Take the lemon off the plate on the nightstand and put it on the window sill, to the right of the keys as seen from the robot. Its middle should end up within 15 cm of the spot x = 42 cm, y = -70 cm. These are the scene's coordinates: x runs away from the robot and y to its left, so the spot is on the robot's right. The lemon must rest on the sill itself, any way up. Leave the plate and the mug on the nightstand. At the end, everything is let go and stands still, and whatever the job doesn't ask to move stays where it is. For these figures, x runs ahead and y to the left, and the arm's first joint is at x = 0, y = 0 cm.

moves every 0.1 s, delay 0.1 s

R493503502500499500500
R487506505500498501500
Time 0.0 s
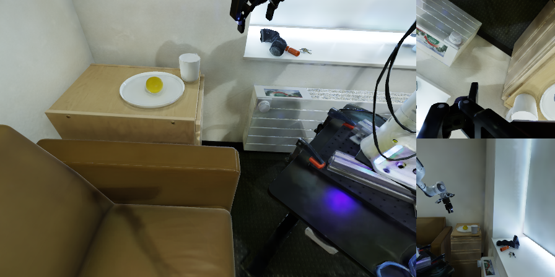C546 R535547399507595532414522454083e631442329

R474511510499496502500
R462515515499493503500
R454519518499492503500
R451521520499491503500
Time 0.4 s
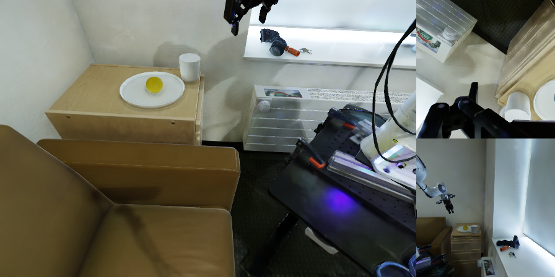C546 R530549400504595532415520451083e627442333

R449522521498491503500
R449522521498491504500
R449522521498490504500
R449522521498489505500
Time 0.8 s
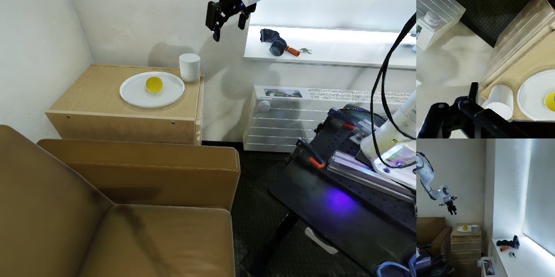C546 R517556405499595531420517443083e618443345

R449522521498488505500
R449522521498487505500
R450522521498486505500
R450523522498486505500
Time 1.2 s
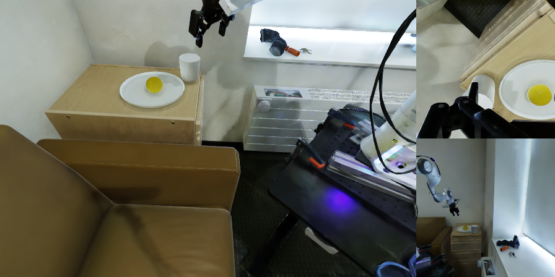C546 R504562409491595528426513434083e610447356

R451524522498486505500
R451524523498486505500
R451525523498486505500
R452525523499487504500
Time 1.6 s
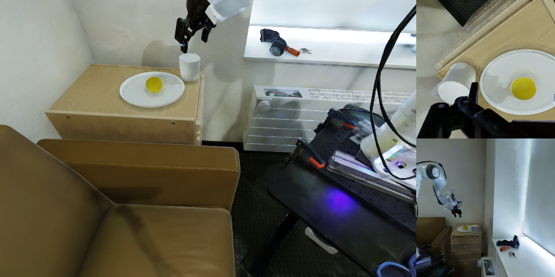C546 R491569413484596524434508425083e602453366

R452526523499487504500
R452527522499487505500
R452528522499487505500
R453530521499488505500
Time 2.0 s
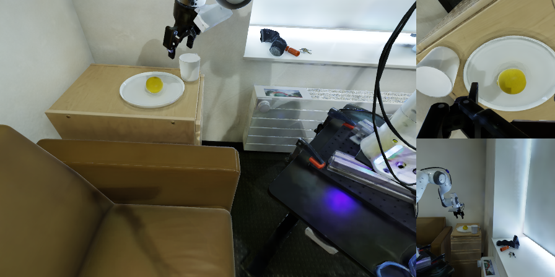C546 R480576418478595520443504418083e595461376

R455529520500489504500
R463522516500492503500
R469520513501494503500
R473518511502495502500
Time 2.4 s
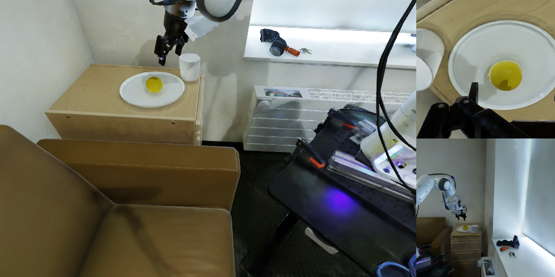C546 R470584422473595516450500414083e588471383

R477516511502495502500
R480515510502496502500
R483512510502496502500
R486510510502497502500
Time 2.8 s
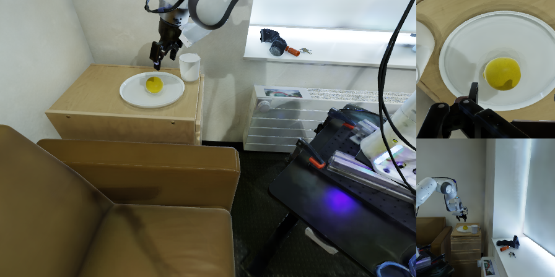C546 R465589423472595514452499412083e585477386

R487508509502497501500
R488507508503497501500
R488507508503497501500
R489507508503497501500
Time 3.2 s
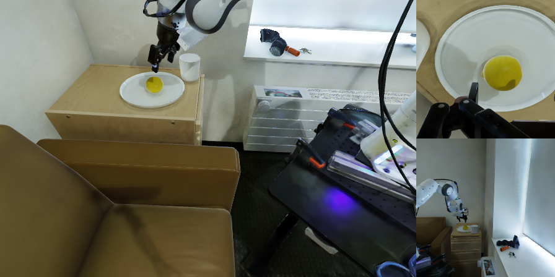C546 R463592424471595514453498412083e583480387

R491505507503498501500
R493503507502498501500
R494501506502498501500
R495500506502498501500
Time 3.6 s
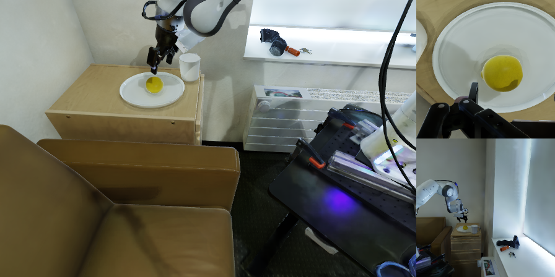C546 R461594425471595514453498412083e582482387

R495499505502498501500
R496499504502498501500
R497499504
R498500502
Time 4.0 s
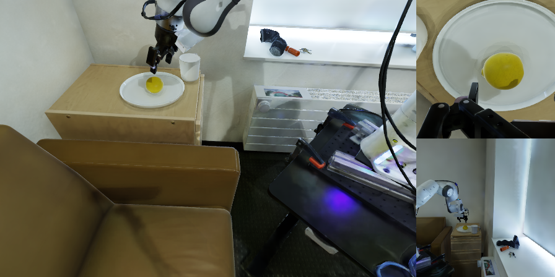C546 R461594425470594514454499411083e582483388

R499500501
R499500501
hold
hold
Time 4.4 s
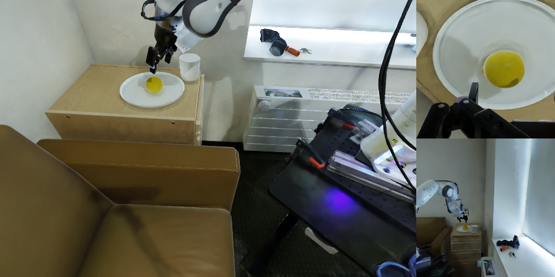C546 R460594426469594515455500411083e581483387

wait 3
R495508501500507500500
R490515502500513500500
R487521503500520500500
R485523502500524500500
R486523504500526500500
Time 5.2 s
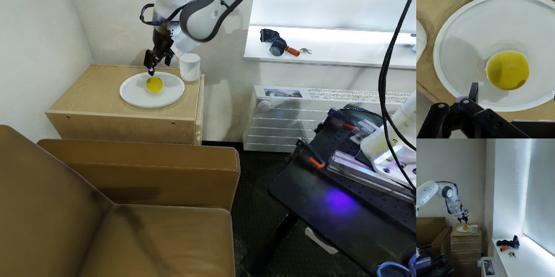C546 R458598427471594518446500416083e578486385

R488522506500527499500
R491522509500528499500
R493523510500529498500
R494526511500528498500
